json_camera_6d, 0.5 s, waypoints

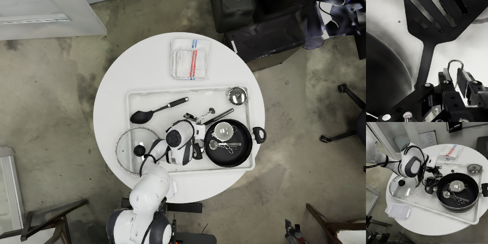R 76 -6 1474, 34 -21 92, -63 -78 5, 15. Camera 1526, 0 -4 -100
{"arm": {"position": [0.076, -0.006, 1.474], "rotation": [-0.704, 0.589, 0.396, -0.625, -0.779, 0.047], "gripper": 0.015}}

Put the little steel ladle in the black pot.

{"arm": {"position": [0.075, -0.005, 1.461], "rotation": [-0.691, 0.609, 0.390, -0.642, -0.765, 0.057], "gripper": 0.000}}
